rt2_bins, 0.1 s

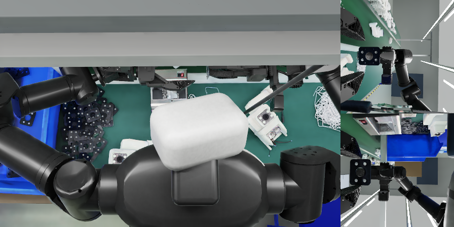R 332 -80 295, 0 100 0, 0 0 100, 53. L 329 -28 299, 0 -100 -1, -100 0 0, 62. Camera 43 42 1270, 16 0 -99, -1 -100 0

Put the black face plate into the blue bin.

0 128 128 127 128 129 128 137 128 129 128 128 128 128 83
